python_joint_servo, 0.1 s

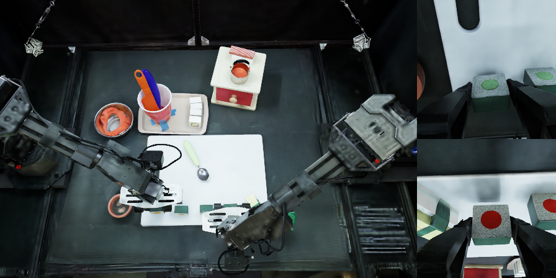R joints 33 29 2 -19 72 -48, -165 -89 41, 38 0 -93, 1 100 1, 37. L joints -22 16 18 -1 53 -113, -158 111 40, -1 -1 -100, 0 -100 1, 37. Camera -309 -28 843, 40 -1 -91, -2 -100 0
right.servo_j([0.573, 0.503, 0.028, -0.335, 1.263, -0.835])
right.gripper.move(0.037)
left.servo_j([-0.377, 0.282, 0.312, -0.011, 0.931, -1.964])
left.gripper.move(0.037)

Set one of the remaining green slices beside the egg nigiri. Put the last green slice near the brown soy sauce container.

right.servo_j([0.581, 0.522, 0.049, -0.338, 1.242, -0.824])
right.gripper.move(0.000)
left.servo_j([-0.385, 0.308, 0.322, -0.009, 0.906, -1.971])
left.gripper.move(0.000)
